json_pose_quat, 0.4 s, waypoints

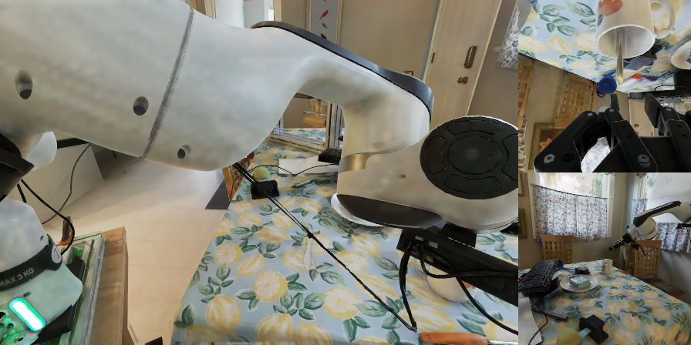R 773 -341 192, 76 24 -61, -30 95 0, 36. Camera 289 -526 482, 35 83 -43, 91 -41 -6
{"arm": {"position": [0.773, -0.341, 0.192], "rotation": [0.439, -0.136, 0.885, 0.068], "gripper": 0.036}}

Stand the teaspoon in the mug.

{"done": true}
